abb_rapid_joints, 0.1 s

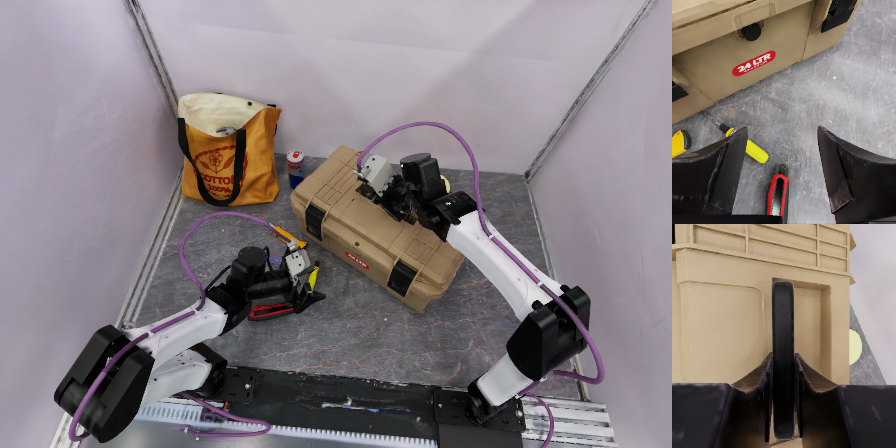R joints 32 95 88 -31 -4 -33, 398 -58 247, 61 49 -62, 78 -50 38, 17. L joints -26 62 18 21 35 13, 228 88 126, 43 -85 -32, -89 -45 2, 68. Camera -144 30 953, 55 3 -84, 9 -100 3
T_ROB_R: MoveAbsJ [31.9,95.3,87.5,-30.9,-3.8,-33.1], vmax, fine, tool0;
T_ROB_R: g_MoveTo 17.3;
T_ROB_L: MoveAbsJ [-26.5,62.0,18.0,20.8,34.7,12.9], vmax, fine, tool0;
T_ROB_L: g_MoveTo 68.1;

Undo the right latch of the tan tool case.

T_ROB_R: MoveAbsJ [34.1,94.5,85.6,-25.7,7.4,-25.3], vmax, fine, tool0;
T_ROB_R: g_MoveTo 3.1;
T_ROB_L: g_MoveTo 67.5;
